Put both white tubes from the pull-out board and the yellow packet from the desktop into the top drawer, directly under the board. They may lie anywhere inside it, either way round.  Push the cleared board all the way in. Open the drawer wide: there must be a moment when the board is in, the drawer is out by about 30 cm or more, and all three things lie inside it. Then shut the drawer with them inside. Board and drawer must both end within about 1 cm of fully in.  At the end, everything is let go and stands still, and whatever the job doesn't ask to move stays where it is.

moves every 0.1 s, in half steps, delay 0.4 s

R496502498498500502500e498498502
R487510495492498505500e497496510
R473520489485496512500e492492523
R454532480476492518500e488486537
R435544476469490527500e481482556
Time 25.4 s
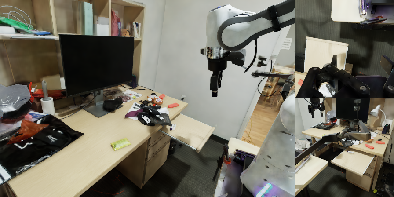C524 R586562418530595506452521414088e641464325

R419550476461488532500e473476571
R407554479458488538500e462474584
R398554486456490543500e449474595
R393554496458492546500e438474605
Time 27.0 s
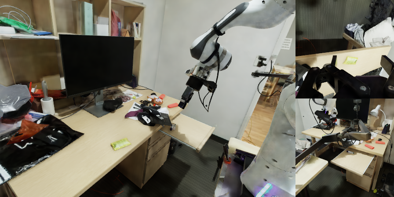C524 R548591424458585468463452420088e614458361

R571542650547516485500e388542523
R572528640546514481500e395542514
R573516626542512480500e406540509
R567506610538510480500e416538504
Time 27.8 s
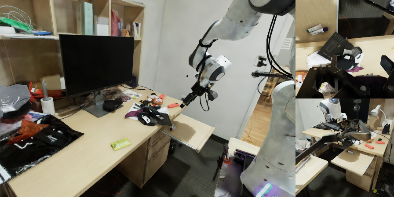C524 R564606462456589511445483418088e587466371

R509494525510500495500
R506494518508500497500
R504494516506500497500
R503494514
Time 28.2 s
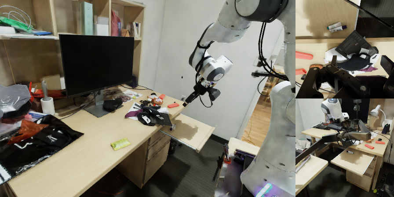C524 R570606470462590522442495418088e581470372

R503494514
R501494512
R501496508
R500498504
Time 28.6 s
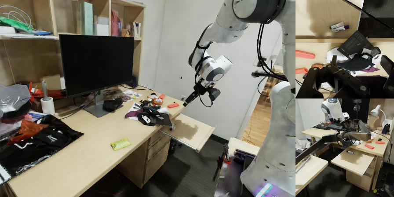C524 R571606472463590524442498418088e579470372

hold
hold
hold
hold
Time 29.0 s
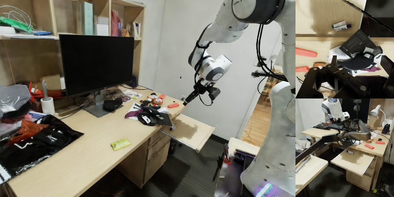C524 R571605473464590525442500418088e578471372

R505538512503486512479
R510578523509472525479
R517614532511460535460
R528636543512454539470
R531646547512452539460
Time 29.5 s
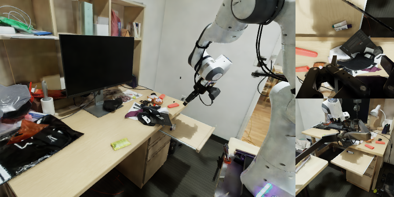C524 R571605474465590525442500418088e578471371

R523650550512452539469
R511652547512450539460
R501652546512448541466
R482634538507460533471
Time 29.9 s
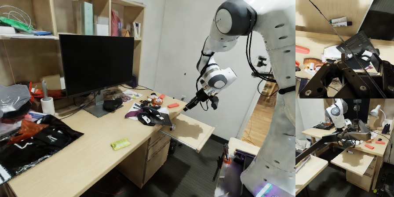C524 R573618477445580523459498409052e575481386

R467614531505470526481
R448586523500482516490
R433560517499488512500
R427542513499494508500e480554506
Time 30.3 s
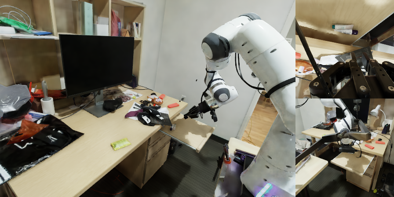C524 R577637482427567514482500402014e577502408

R431536511497496506500e478546500
R452524507496498504500
R472516503494500505500
R488508501494502505500
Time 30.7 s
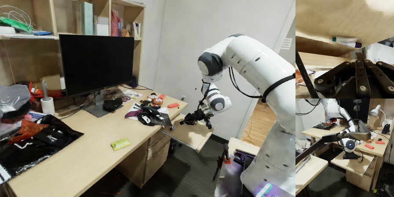C524 R573651485422563508491501400000e580518417

R496502502494504505500
R498498502494504505500
R498496502494502505500
R498496502494502505500
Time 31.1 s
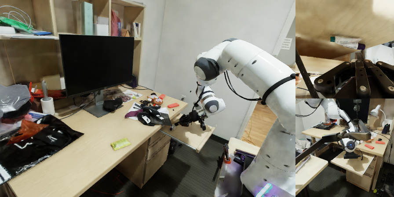C524 R565655486422562507493503400000e576523416

R498496502494502505500
hold
R498500496
R497500494
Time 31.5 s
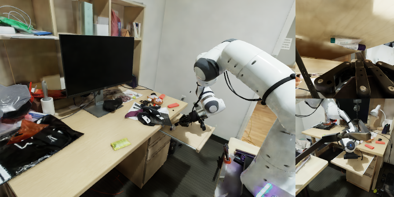C524 R565656486422562507492502400000e576523416

R497502494
R500500496
hold
hold
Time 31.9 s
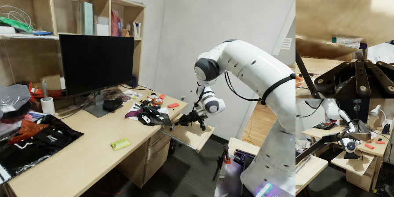C524 R564655487420560507491500400000e577523417

hold
hold
R490504503
R480510506
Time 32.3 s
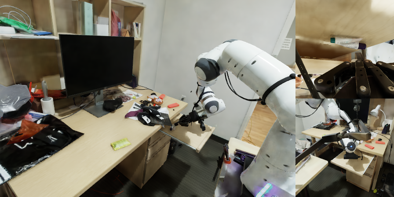C524 R564655487420560506492499400000e577523417

R471516509
R465522511
R473522511
R479524512e477526492
R485524514504504496500e477526490
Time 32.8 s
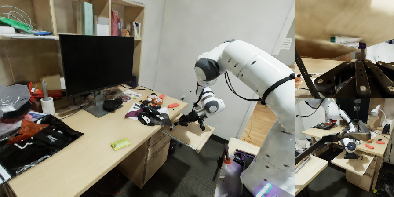C524 R563655487420560506492499400000e577524417

R489522513504504496500
R489522511503502494500
R489520511503502494500
R491518511503502494500
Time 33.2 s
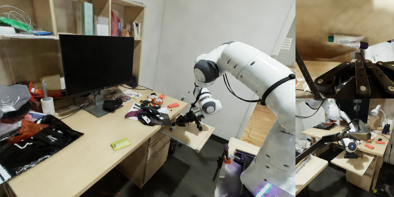C524 R559657487419558504493498400000e577526417

R489518513503504494500
R489520513503504494500
R489520513503504494500e473524487
R493518511503504494500e473522487
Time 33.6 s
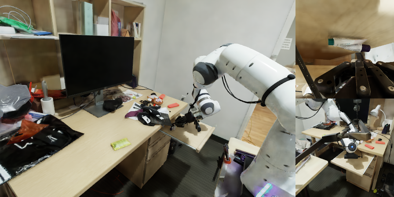C524 R557659487419558504494498400000e576528417

R497516510503504494500
R499512508503504494500
R501510508504502496500
R503508508504502496500
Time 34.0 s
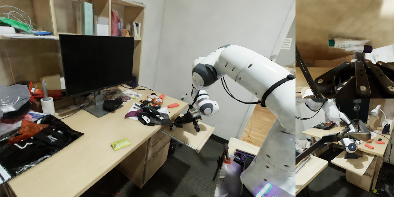C524 R556660488419558504494498400000e575529417

R503508506
R502506502
R502504500
R502504500
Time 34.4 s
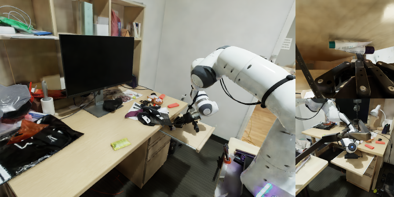C524 R555661489419559505493499400000e574531416

R504502500
hold
hold
hold
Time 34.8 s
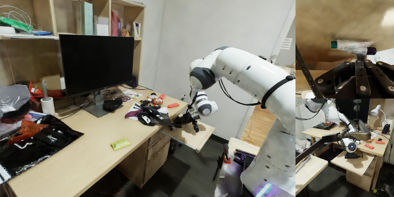C524 R555661489420560506493500400000e572532415

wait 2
R516502496
R527502491
R541502488
R549500483
R548498481
R546494479e506502503
R540488480500496504500e504504504
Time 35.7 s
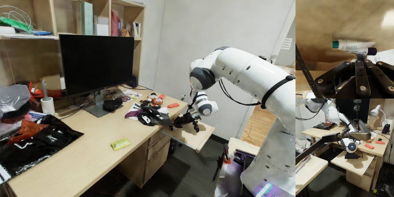C524 R556662489420560506492500400000e572532415

R536484482503494506500
R535484487503496506500
R533482487503496506500
R529472489503496506500
